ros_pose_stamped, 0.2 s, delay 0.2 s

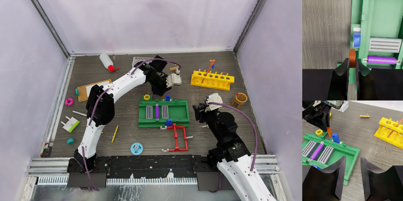R 225 -223 201, 92 34 -17, 35 -94 1, 28. L 357 -65 106, 6 -51 -86, -100 -5 -4, 12. Camera -171 -29 950, 50 2 -87, -1 -100 -3
right_pose: {position: {x: 0.2248, y: -0.2229, z: 0.2015}, orientation: {x: -0.753, y: -0.137, z: -0.634, w: 0.110}}
right_gripper: {position: 0.0281}
left_pose: {position: {x: 0.3571, y: -0.0647, z: 0.1061}, orientation: {x: 0.694, y: -0.669, z: 0.204, w: 0.169}}
left_gripper: {position: 0.0118}

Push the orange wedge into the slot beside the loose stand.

right_gripper: {position: 0.0284}
left_pose: {position: {x: 0.3482, y: -0.0679, z: 0.1005}, orientation: {x: 0.689, y: -0.681, z: 0.182, w: 0.169}}
left_gripper: {position: 0.0000}
